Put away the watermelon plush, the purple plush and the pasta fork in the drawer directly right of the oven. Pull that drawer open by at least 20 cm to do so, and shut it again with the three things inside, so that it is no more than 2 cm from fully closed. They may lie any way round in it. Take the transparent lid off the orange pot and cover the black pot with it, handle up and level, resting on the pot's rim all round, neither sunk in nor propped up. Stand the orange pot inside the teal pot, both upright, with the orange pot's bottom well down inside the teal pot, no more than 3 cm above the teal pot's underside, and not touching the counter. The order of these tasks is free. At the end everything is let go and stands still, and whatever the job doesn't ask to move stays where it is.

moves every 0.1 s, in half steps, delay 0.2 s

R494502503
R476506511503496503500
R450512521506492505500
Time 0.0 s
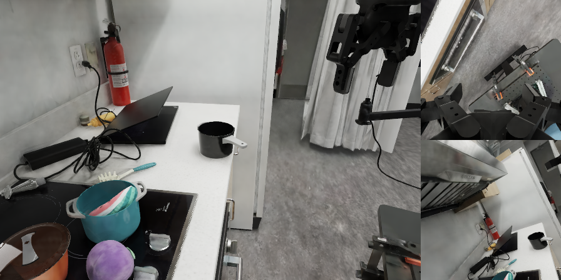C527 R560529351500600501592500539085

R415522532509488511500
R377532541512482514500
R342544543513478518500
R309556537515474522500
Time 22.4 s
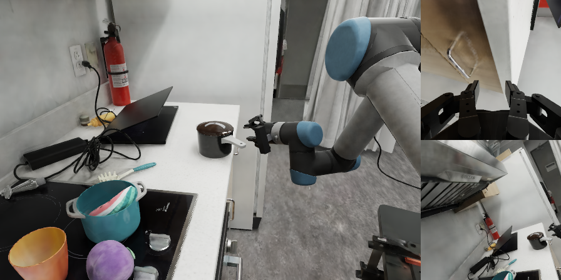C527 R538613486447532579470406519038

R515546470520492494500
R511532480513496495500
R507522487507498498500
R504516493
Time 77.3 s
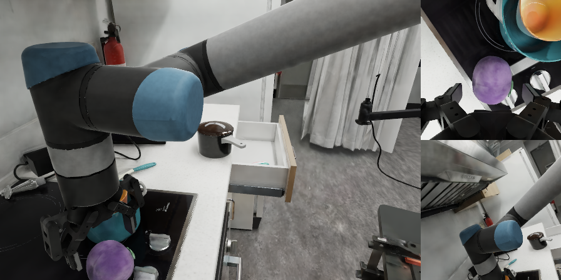C527 R460589328499600500564501577085

R500530503
R500526503
R500524503
R501524501
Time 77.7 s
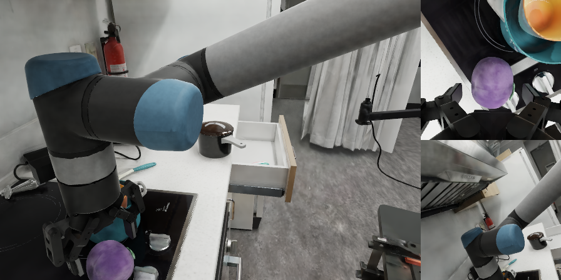C527 R460591328499600500563501577085

R501522501
R501522501
R501520501
R501518501
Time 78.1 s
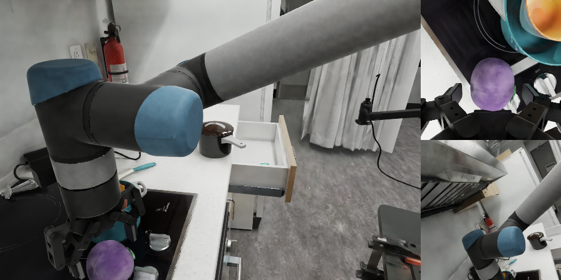C527 R460593328499600500563501577085

R501518501
R501518501
R501518501
R501518501
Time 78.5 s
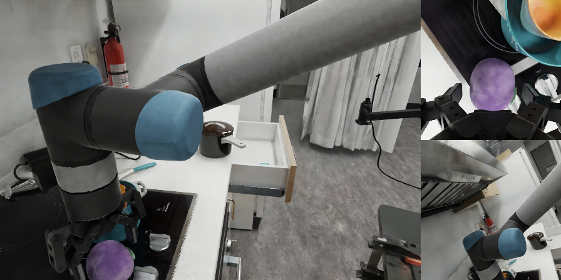C527 R460594328499600500563501577085

R501518501
R501518501
R501518501
R501518501
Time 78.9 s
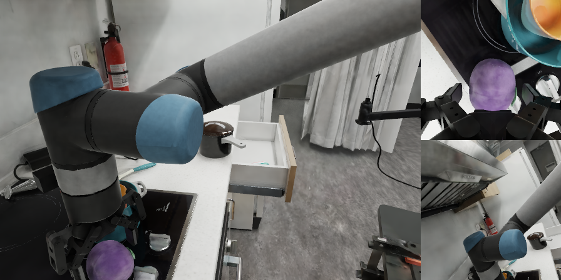C527 R460595328499600500563501577085

R501516501
R501514501
R500512503
R500510503
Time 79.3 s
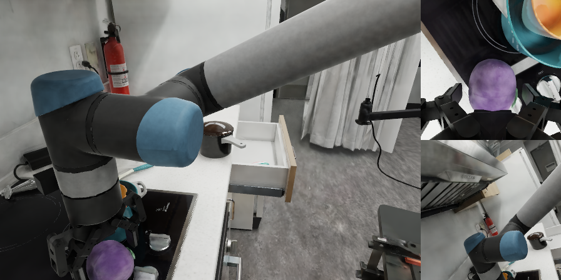C527 R460596328499600500563501577085

R500510503
R500506503
hold
hold
